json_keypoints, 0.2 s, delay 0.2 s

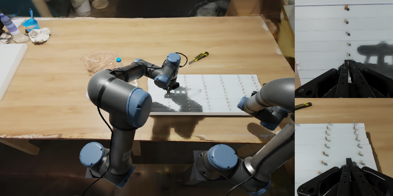R 456 -664 56, 71 1 -70, 1 -100 0, 0. L 459 -87 60, 0 0 -100, 1 -100 0, 5. Camera -191 29 1043, 52 2 -86, 2 -100 -1
{"right": {"points": [370.7, -665.3, 140.7, 455.8, -654.4, 56.2, 456.0, -674.4, 56.2]}, "left": {"points": [458.9, -86.9, 180.4, 458.8, -99.0, 60.4, 458.7, -74.4, 60.4]}}

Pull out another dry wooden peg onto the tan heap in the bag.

{"right": {"points": [370.9, -665.3, 140.9, 455.8, -654.4, 56.2, 456.0, -674.4, 56.2]}, "left": {"points": [459.0, -87.2, 185.8, 458.9, -97.0, 65.8, 458.8, -77.0, 65.8]}}
